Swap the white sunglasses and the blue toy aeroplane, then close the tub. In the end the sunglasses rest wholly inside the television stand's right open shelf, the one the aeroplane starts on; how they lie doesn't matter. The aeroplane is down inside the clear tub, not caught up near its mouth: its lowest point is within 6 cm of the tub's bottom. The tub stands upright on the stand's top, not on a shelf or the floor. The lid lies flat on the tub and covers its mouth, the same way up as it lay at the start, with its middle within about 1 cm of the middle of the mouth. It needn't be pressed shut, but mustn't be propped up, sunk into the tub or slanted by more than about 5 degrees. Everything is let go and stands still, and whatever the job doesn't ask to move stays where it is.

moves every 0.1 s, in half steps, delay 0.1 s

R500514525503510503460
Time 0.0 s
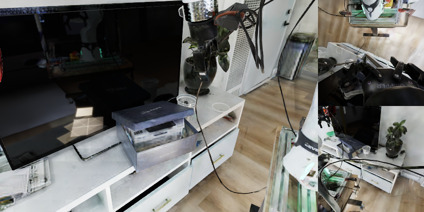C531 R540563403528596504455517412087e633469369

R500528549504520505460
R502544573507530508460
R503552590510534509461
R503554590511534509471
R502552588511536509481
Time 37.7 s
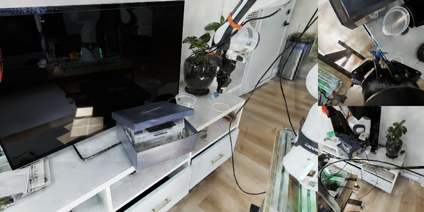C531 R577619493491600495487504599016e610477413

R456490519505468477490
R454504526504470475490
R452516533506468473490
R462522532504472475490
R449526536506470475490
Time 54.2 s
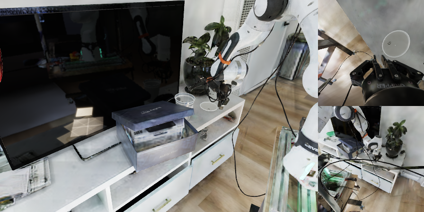C531 R594665526499600500486500599025e608514449

R463538527501480497500
R472542529499482496500
R477542527499486496500
R483542525501490497500
R489542523501492497500
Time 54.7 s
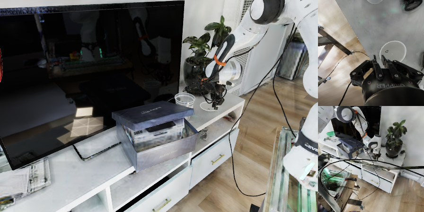C531 R589668527499600499478500597025e606517450

R494542519501494497500
R496540520
R496536520
R496534520
R496532520
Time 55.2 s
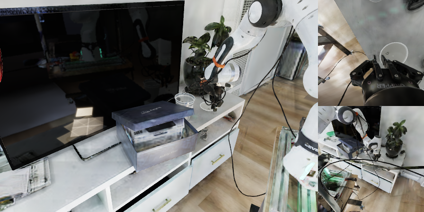C531 R589671527499600499477501597025e605520451

R496530520
R496528520
R496526520
R496524518
R496524518
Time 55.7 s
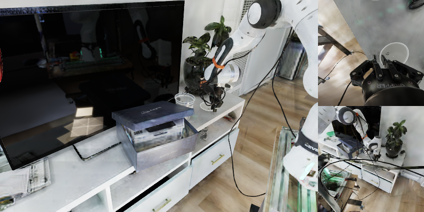C531 R589672528499600499476501597025e605521452

R495522516
R496516512
R497510509
R499504504
R501506497
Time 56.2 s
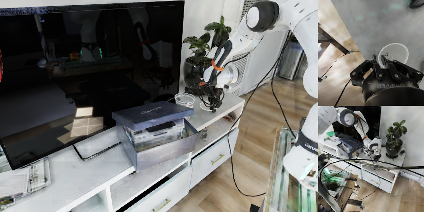C531 R588674530500600500474500597025e605524452

R501504496
R503504495
R503504495
R503504495500500500474
R503504495500500500474
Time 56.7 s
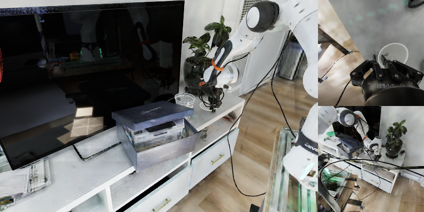C531 R588674531500600500475500597022e605524453

R502504493500500500477
R502504493500500500487
R502502493500500500492
R502504493500500500493
R502504493500500500493
R502504493
R502504493
R502504493
R502504493
R502504493
R502504493
R502504493
R502504493
R502504493
R502504493
R502504493
R502504493
R501484491
R501462489
R490430463
R479400437
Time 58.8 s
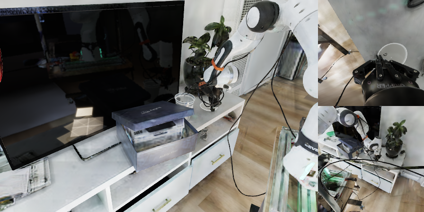C531 R588673531499600500475500597007e605522451

R468366418
R474378429
R473364420
R473354425
R471342427
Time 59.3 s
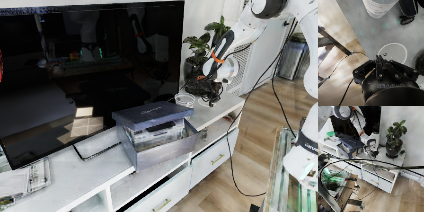C531 R581658523499600501475499597007e604509445

R482368441
R475366439
R468366435
R455394424
R448418420
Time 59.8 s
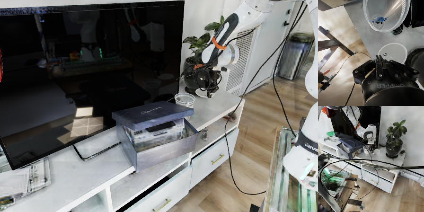C531 R573639517498600501475498597007e603496435

R452444419
R463462428
R479470444
R487472454
R489470461
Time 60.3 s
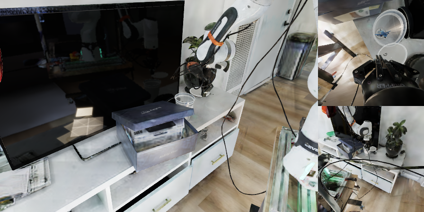C531 R564637508499600500475500597007e600492430

R490470463
R488468466
R489468468
R489468468
R492468469
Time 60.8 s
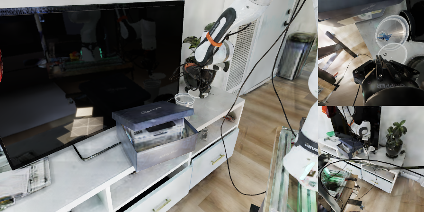C531 R561637505500600500475500597007e599491429

R492468471
R498468475
R501468478
R504468482
R504468482
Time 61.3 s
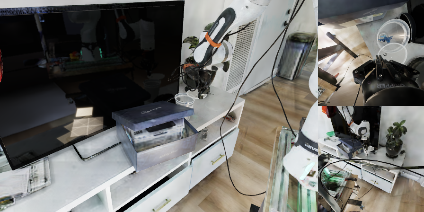C531 R559637503500600499475501597007e598491428

R504468482
R503468484
R503472491
R503482497
R504492501
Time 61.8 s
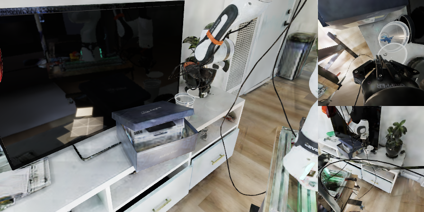C531 R560633501500600500475500597007e599488425

R503502503
R499508504
R497508505
R496508506
R496508506
R496508506
R496508506
R496508506
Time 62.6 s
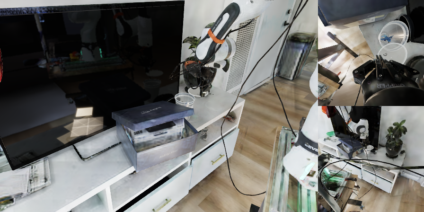C531 R560632500500600501475499597007e600487424

R496506506
R496502506
R496500506
R497498505
hold
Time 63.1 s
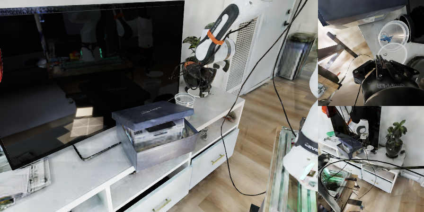C531 R560633501500600501475499597007e599488425

hold
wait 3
R478502492
R456504489
R434508486
R425510485
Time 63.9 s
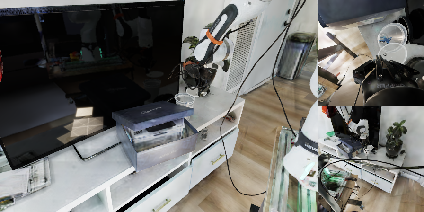C531 R556633501499600501475498597007e598489425

R439508489
R449510492
R460510494
R466510494
R469508496
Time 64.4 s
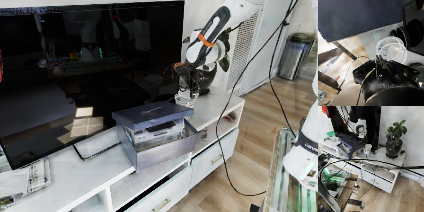C531 R546635499499600501474498597007e593491425

R477506495
R484508495
R490512495
R492514496
R494516496
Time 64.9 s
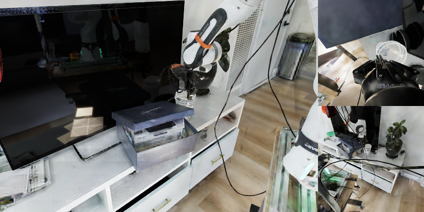C531 R543637499499600501475499597007e592493426

R495518497
R493514498
R493508498
R492504501
R494500500
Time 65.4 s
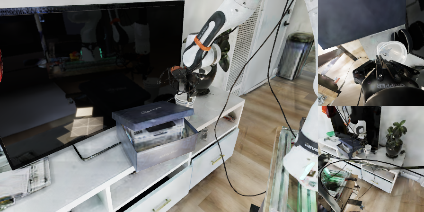C531 R544639499500600500475500597007e591494427

R494500500
R493500498
R495500497
hold
hold
hold
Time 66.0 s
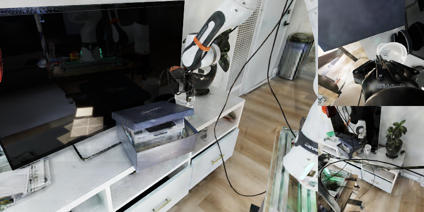C531 R542639498500600500475500597007e591494427

R503500503
R503500503
hold
hold
hold
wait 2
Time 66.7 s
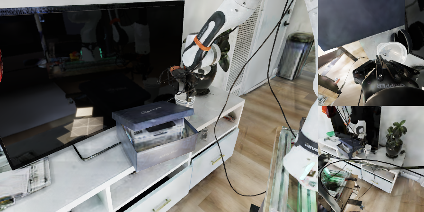C531 R543639498500600500475500597007e591494427

hold
R500500500500500500514
R500498500500500500510
R500478500500500500510
R500456500
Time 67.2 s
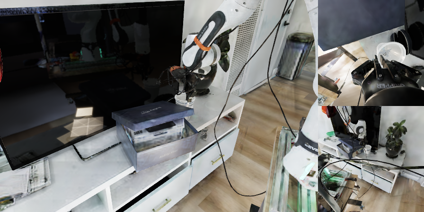C531 R543639499500600500475499597017e592493427

R507428496
R514404487
R534384470
R552374455
R561386443
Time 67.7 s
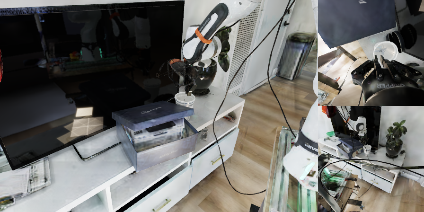C531 R543627501498600502476497597017e595489422

R562400441
R550432447
R536458456495496497500
R526480464495496497500
R519490470495496497500
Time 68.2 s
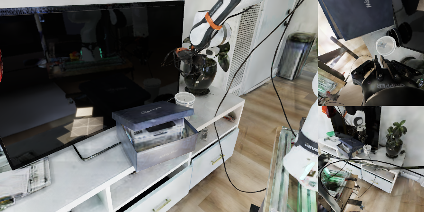C531 R548615497499600502477497597017e601481415

R516492473495496497500
R515490476495496497500
R513488481
R510488486
R506490492
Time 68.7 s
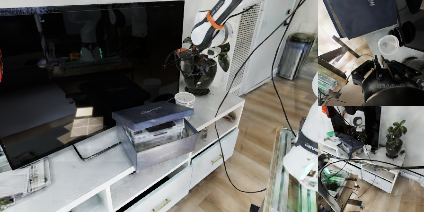C531 R550614494500600500476500597017e602480413

R503496495
hold
R498504501
R497504503
R497504503
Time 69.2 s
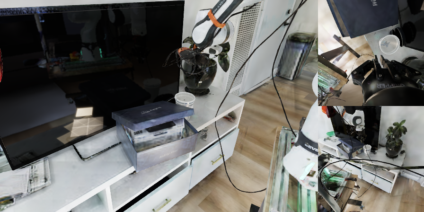C531 R551613493500600500475500597017e603479412

R497504503
R495504504
R495504504
R494504502
R494504502
R494504502
R495504504
R497504503
R497502505
R497502505
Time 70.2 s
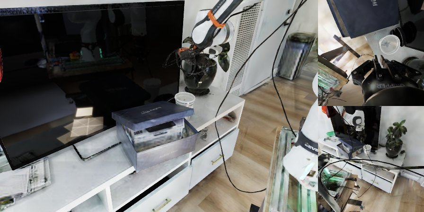C531 R551614493500600500476500597017e602479412

R496500506
R496500506
R497500503
hold
hold
